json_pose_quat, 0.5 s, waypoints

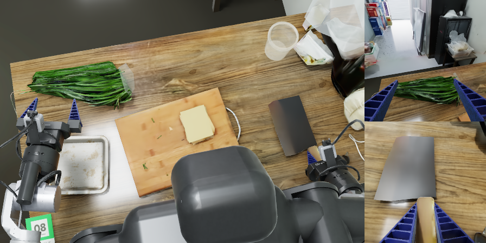R 184 -410 12, 73 7 -68, 12 -99 3, 31. L 435 323 246, 93 -25 -26, -24 -97 4, 103. Camera 41 47 1444, 22 -4 -97, -20 -98 0
{"right": {"position": [0.184, -0.410, 0.012], "rotation": [0.010, -0.914, -0.063, -0.400], "gripper": 0.031}, "left": {"position": [0.435, 0.323, 0.246], "rotation": [0.092, 0.790, -0.083, 0.601], "gripper": 0.103}}

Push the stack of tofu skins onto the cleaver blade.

{"right": {"position": [0.197, -0.391, 0.030], "rotation": [0.012, -0.913, -0.067, -0.403], "gripper": 0.000}, "left": {"position": [0.418, 0.267, 0.210], "rotation": [0.113, 0.805, -0.191, 0.550], "gripper": 0.083}}
